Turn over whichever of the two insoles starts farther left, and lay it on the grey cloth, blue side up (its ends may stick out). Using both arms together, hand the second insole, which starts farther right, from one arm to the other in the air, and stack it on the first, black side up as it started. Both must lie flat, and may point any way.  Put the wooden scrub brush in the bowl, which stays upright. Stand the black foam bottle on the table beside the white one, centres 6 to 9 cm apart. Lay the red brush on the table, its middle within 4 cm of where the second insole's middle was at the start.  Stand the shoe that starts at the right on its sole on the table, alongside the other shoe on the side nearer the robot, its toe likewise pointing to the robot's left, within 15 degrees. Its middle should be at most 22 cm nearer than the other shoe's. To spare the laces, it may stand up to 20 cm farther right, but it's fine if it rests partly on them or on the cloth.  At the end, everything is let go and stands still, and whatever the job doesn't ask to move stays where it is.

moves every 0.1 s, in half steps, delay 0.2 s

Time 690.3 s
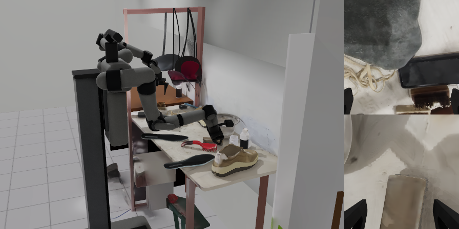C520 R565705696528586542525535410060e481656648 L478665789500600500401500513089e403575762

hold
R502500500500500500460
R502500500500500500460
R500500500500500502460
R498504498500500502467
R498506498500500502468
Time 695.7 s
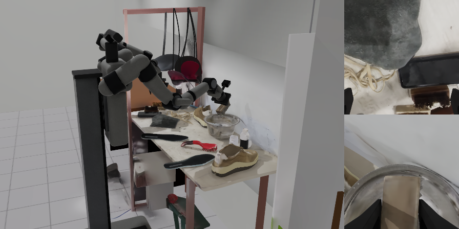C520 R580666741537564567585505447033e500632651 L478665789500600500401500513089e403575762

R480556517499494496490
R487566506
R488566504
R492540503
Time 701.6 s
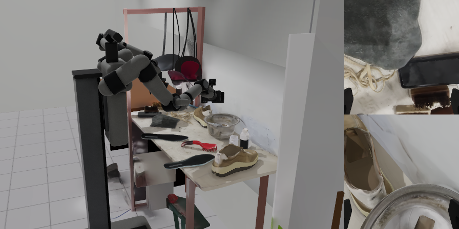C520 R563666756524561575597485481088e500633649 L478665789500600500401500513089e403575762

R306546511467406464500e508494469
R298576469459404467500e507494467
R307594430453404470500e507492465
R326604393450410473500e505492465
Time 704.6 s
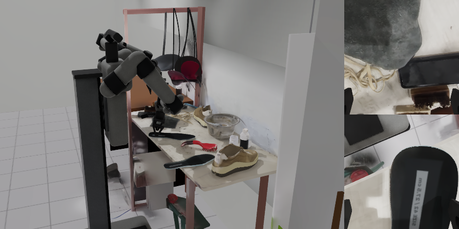C520 R478705722482598499501501600088e502630635 L478665789500600500401500513089e403575762

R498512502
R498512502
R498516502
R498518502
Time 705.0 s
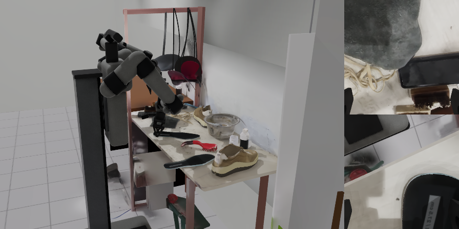C520 R479706722483599499501501600088e502630636 L478665789500600500401500513089e403575762

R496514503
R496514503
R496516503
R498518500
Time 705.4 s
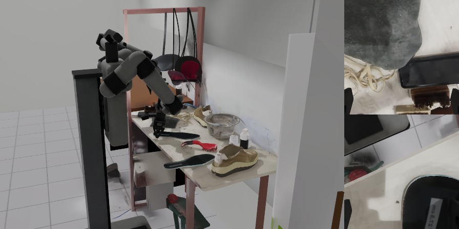C520 R479708722483599499501501600088e501631636 L478665789500600500401500513089e403575762

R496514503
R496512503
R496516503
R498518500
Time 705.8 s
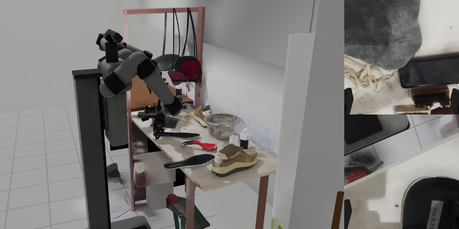C520 R479709722483599499501501600088e501631636 L478665789500600500401500513089e403575762

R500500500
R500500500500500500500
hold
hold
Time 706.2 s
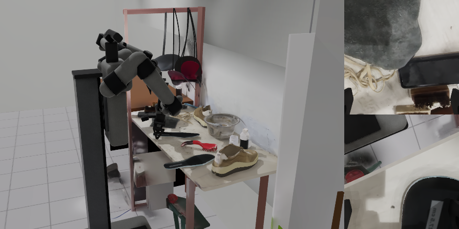C520 R479710723483599500500500600088e501632637 L478665789500600500401500513089e403575762

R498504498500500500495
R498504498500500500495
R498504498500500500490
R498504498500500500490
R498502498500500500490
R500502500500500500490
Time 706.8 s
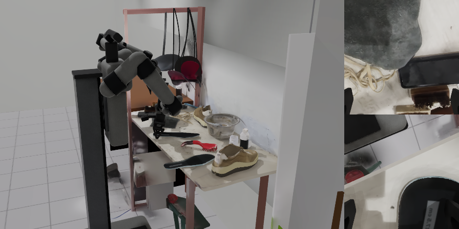C520 R479710723483599500500500600078e501632637 L478665789500600500401500513089e403575762

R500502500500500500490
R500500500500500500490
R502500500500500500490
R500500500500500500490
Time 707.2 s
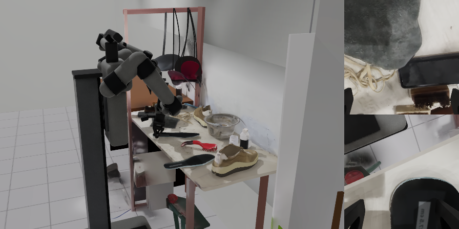C520 R478710723483599500500500600062e501632637 L478665789500600500401500513089e403575762

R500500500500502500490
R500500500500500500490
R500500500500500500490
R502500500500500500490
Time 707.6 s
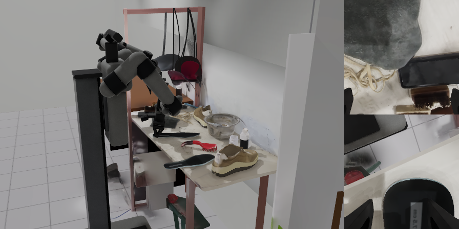C520 R478710723483599501500499600046e501632637 L478665789500600500401500513089e403575762

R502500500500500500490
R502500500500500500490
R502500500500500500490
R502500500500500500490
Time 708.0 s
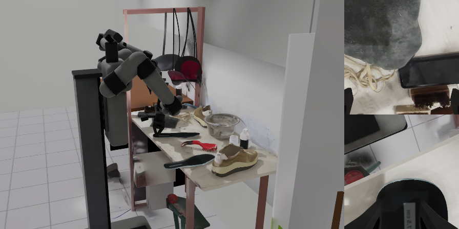C520 R478710724483599501500499600030e501632637 L478665789500600500401500513089e403575762

R500500500500500500490
R500500500500500500490
R502500500500500500492
R502500500500500500494
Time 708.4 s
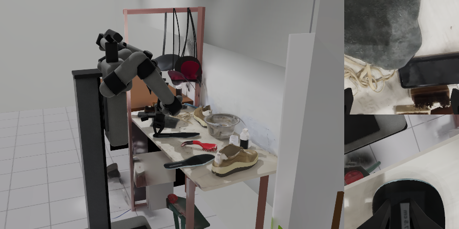C520 R478710724483599501500499600016e501632637 L478665789500600500401500513089e403575762

R502500500500502500495
R502502500500502500495
hold
hold
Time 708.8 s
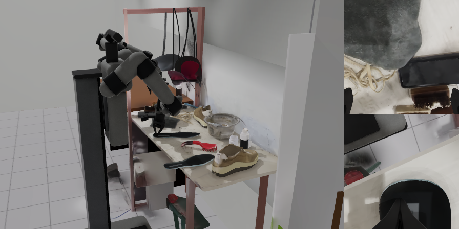C520 R478710723483599501500499600000e501632637 L478665789500600500401500513089e403575762

hold
R502486500500500500505
R500472500
R498448500
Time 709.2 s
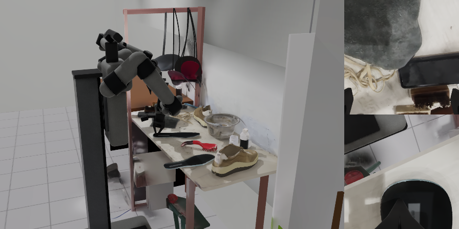C520 R478710723483599501500499600000e501632637 L478665789500600500401500513089e403575762

R496428503
R499434504
R500450502
R498476498
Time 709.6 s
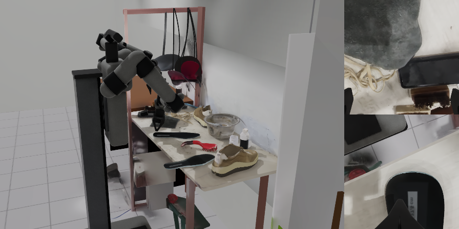C520 R478700723483599501500499600000e503628635 L478665789500600500401500513089e403575762

R498486500e505484505
R496494501e505488505
R499494504
R494498503
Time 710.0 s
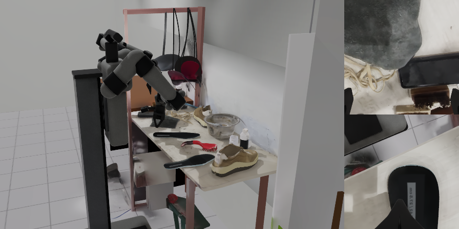C520 R478696723482598500501500600000e504625635 L478665789500600500401500513089e403575762

R494498503
R494498503
R496498503
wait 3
R508504503500498498540
R517508506499498496540
R534514511501496492540
R545518516501494490540
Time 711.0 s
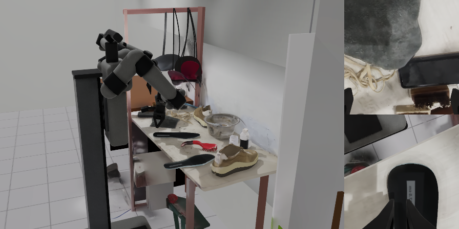C520 R479696723483599500500500600021e505624636 L478665789500600500401500513089e403575762

R549520517500494488540
R547514518502494488531e501486522
R532506514503496492515e502486516
R528506512501496494505
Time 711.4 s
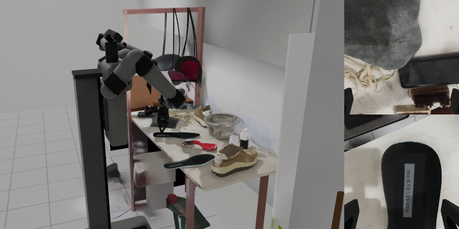C520 R487701725490599499496501600079e504624638 L478665789500600500401500513089e403575762

R521510507499496496500
R523510507499498494500
R519508507
R515504508501498496500
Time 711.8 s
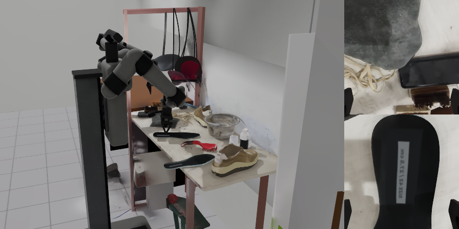C520 R491702727493600499493500600088e505622640 L478665789500600500401500513089e403575762

R513504506
R513504506501498496500
R515504506
R513504506
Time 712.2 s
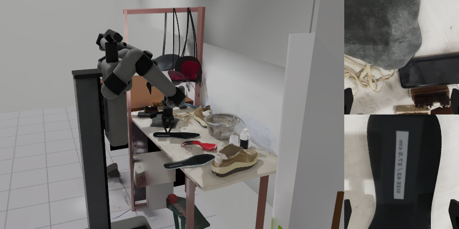C520 R494704727496600499492501600088e504622642 L478665789500600500401500513089e403575762

R513502506500498498500
R511500507
R507498505
R505498503
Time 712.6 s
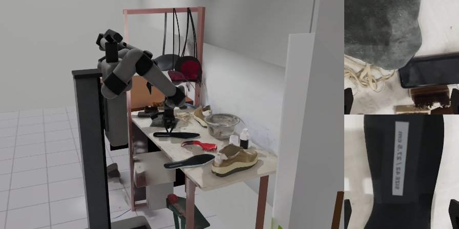C520 R495705728497600499491501600088e504622642 L478665789500600500401500513089e403575762

R506498503
R506498503
R505498503
hold
hold
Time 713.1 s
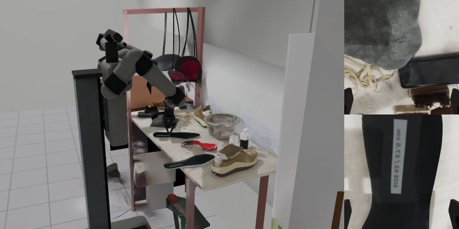C520 R496704728497600499490501600088e504622643 L478665789500600500401500513089e403575762

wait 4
R502504500
R502508500500502500500
R500510502
R496512503500504500500
R497512505
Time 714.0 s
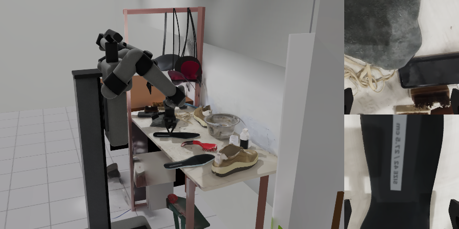C520 R497705728498600499491501600088e504622643 L478665789500600500401500513089e403575762

R496510503
R496510501
R496512501
R496514501
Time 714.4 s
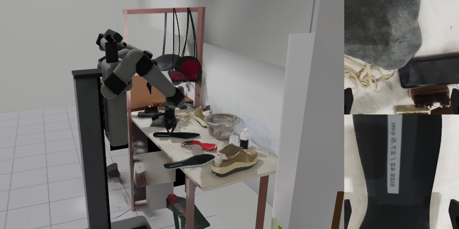C520 R497706729499600499492501600088e503623644 L478665789500600500401500513089e403575762

R496510499
R496510499
R496512501
R496514501
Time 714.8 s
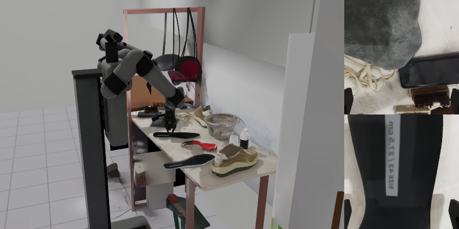C520 R498708729499600499493501600088e503624644 L478665789500600500401500513089e403575762

R494510499
R494510501
R494512499
R494514499
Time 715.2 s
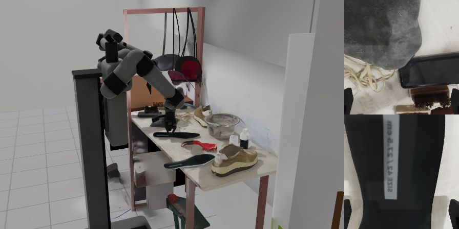C520 R498710729499600499493501600088e502624645 L478665789500600500401500513089e403575762

R494512499
R494512499
R494514499
R494514497
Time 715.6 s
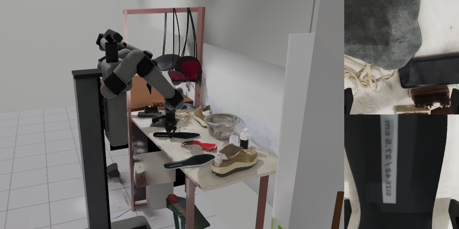C520 R498711729499600499493501600088e502625645 L478665789500600500401500513089e403575762

R492512497
R500500500
hold
hold
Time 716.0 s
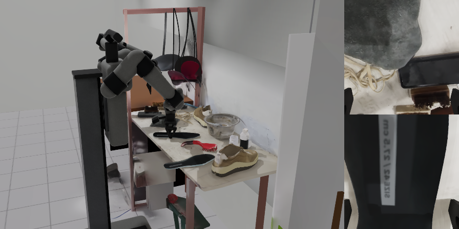C520 R498712730499600499493501600088e502625645 L478665789500600500401500513089e403575762

R498504498
R498504498500500500495
R498502498500500500495
R498502498500502500490
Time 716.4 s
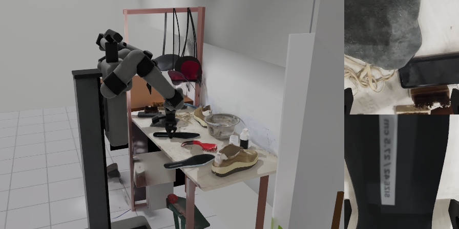C520 R498712730499600499492501600088e502625646 L478665789500600500401500513089e403575762

R500500500500502500490
R498500500500500500490
R498500498500500500490
R498500500500500500490
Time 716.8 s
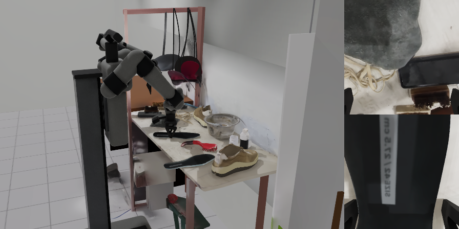C520 R498712730499600499493501600074e502625646 L478665789500600500401500513089e403575762

R498500500500500500490
R498500500500500500490
R498500498500500500490
R500502498500500500495
